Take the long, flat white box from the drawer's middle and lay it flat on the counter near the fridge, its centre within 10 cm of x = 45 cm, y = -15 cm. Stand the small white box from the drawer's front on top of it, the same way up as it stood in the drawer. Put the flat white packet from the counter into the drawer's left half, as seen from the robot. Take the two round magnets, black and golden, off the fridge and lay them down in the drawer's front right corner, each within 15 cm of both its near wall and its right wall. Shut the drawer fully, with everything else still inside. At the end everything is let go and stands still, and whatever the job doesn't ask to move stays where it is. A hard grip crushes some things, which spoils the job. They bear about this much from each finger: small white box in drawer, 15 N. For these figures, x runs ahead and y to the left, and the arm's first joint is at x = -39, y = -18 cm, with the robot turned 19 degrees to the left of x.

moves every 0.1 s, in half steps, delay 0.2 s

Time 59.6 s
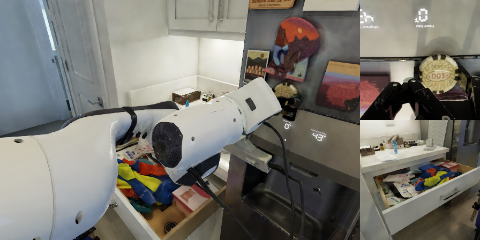C527 R566541365579500561439500579054e432538267

R491502492
R484502487
R462502471
R442502459
R429502453
R424506456e420538445
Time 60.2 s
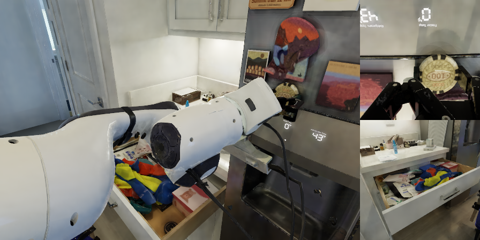C527 R564540362580500560440501580054e428539266

R434506470502494502490
R444506484502492502490
R458504499502492500490
R469504505502492500490
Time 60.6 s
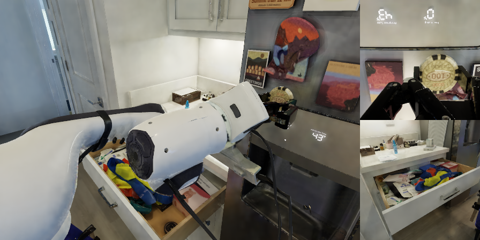C527 R558541355581500559441501581054e420541262

R476504508500492502490
R481502507500494502490
R483502507
R483502505
